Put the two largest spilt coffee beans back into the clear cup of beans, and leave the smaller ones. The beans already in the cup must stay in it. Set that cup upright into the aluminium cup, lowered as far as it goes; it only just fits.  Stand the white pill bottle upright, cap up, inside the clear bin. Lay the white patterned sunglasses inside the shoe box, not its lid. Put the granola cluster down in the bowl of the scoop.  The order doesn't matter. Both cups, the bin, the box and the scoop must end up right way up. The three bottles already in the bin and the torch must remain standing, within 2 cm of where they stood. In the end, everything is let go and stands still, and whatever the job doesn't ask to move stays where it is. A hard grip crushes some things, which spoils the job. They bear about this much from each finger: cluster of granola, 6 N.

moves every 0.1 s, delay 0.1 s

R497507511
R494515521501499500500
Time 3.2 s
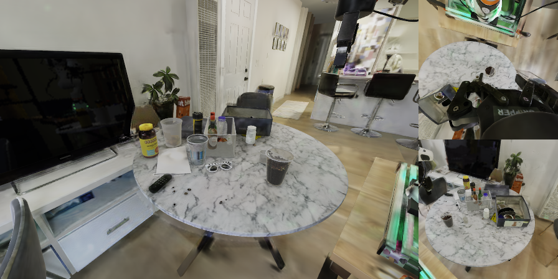C527 R587510369497599488438489423088e677431300

R489529542502498500500
R486540559502497499500
R484549572502497499500
R482553578501496498500
R480552581501496498500
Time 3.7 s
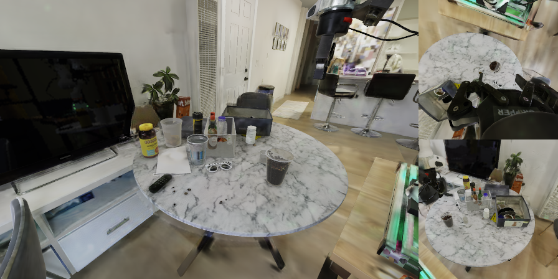C527 R581525388496600491440491421088e664425312

R478551584502496498500
R477550585502496497478
R477551585502495497478
R476551586503495497480
R476552586503495498490
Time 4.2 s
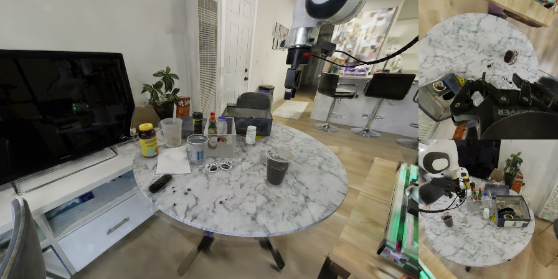C527 R575542412497600494443493418067e644422333

R476553586503496498500
R476554586502496499500
R475555585502496499500
R474556585502496500500
R474555582503496500500
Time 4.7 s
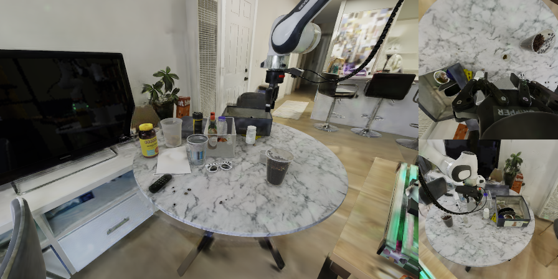C527 R568561438500600497447498415066e624432356

R474555579503496501500
R477546565502497501500
R480538552501498501500
R484523535
R487511523
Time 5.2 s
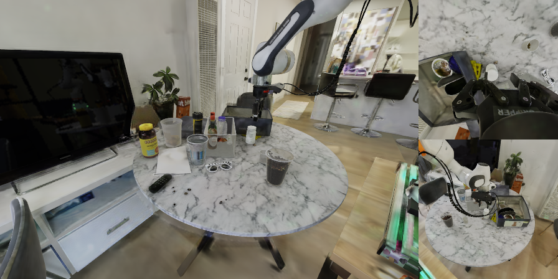C527 R563578458502600500450501414066e612446371

R490502514
R492498510
R494497507
R495498506
R496499505
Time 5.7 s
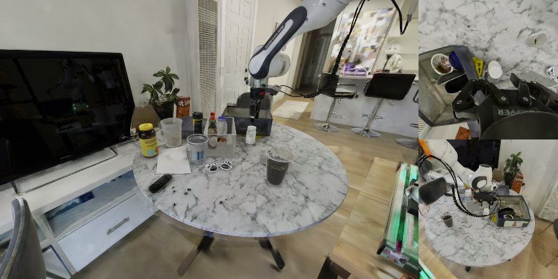C527 R561578461500600500450501413066e610449374

R498500503
hold
hold
hold
hold
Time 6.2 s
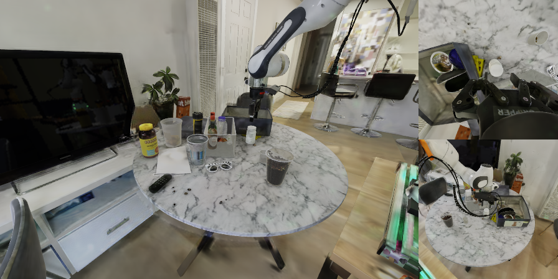C527 R560578462500600500450500413066e610450375

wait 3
R500510500
R498520501
R498530502
R497537504
R497533506
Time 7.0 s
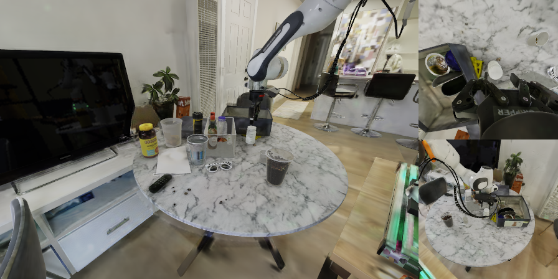C527 R561584460501600498450498413066e609452376

R497528507503500501500
R497516507503500502500
R496508507503499502500
R497502506503499502500
R497500506503500501500
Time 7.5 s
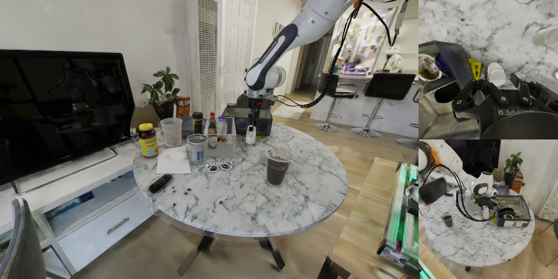C527 R560591461501600498450498413066e607456379

R497500505503500501460
R497500505503500501460
R498501503502500501460
R499502502501500501460
R500502500501500500460
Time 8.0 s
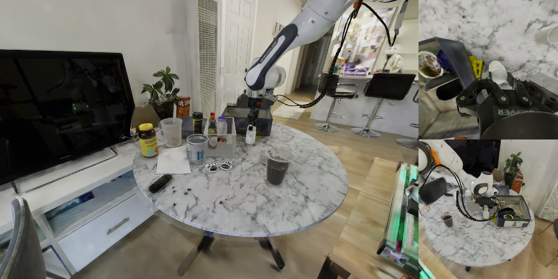C527 R560591462500600500450499413046e607457379

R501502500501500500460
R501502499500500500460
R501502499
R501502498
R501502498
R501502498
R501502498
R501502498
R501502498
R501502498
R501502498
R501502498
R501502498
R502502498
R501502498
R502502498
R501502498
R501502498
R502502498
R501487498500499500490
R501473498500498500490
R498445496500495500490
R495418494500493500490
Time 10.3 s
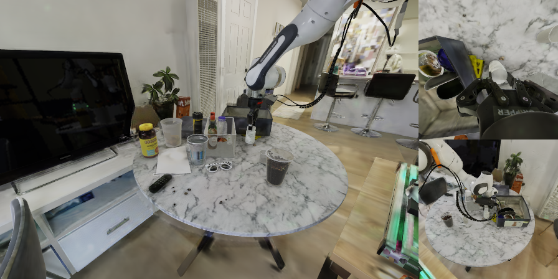C527 R558587463498600501452500412046e609453376

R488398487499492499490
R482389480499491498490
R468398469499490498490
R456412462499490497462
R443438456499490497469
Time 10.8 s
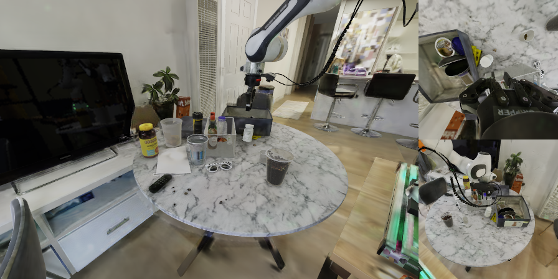C527 R548557457496600500462499408025e612444369

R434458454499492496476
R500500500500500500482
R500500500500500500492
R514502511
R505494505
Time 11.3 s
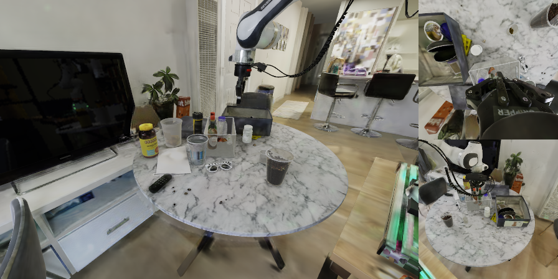C527 R538553449496600499467498406000e611441365

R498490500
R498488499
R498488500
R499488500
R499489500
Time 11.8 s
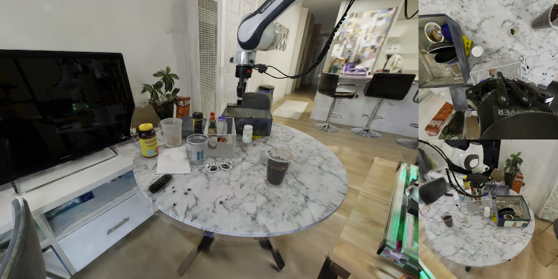C527 R537552449495600500467498406000e612441365

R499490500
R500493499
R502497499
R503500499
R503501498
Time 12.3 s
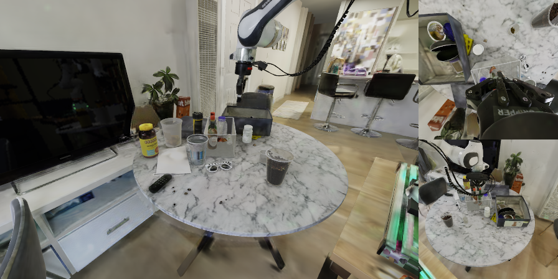C527 R537550450495600501467499406000e612441364

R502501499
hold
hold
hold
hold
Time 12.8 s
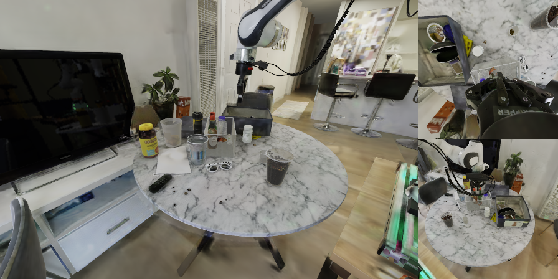C527 R537550449495600500467498406000e612441365

R507510507500502500500
R515520513500504499500
R528538524500507498540
R538555533500509498540
R540567538501511498540
R540573540501512499540
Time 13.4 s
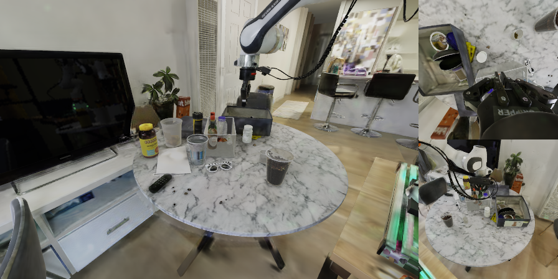C527 R548561456499600498460498409022e611445368

R528565531502510500540
R515553523502509500536
R503532516502506501527
R495516511502504501517
R493506509502503502508
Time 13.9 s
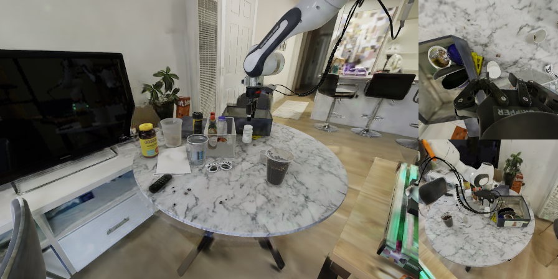C527 R557579463501600498452499412067e608452376

R494503508502503502500
R496503506502503502500
R497505505502503501500
R497505505502502501500
R498505503
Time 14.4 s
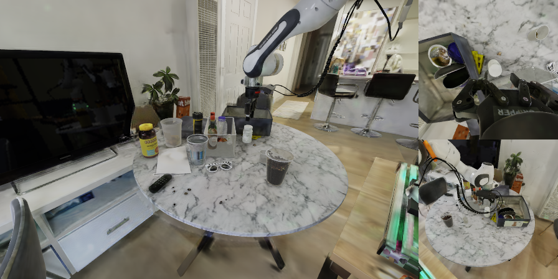C527 R555578464500600499451500413066e608453376

R499503502
R500501502
hold
hold
hold
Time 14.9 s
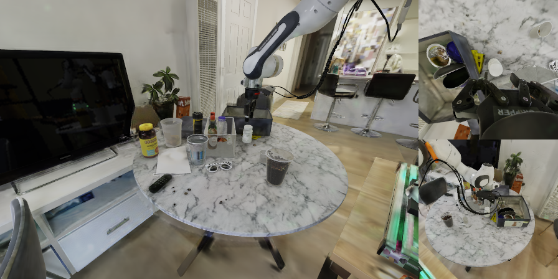C527 R555579465499600500450499413066e608454377

hold
hold
hold
hold
R502510499
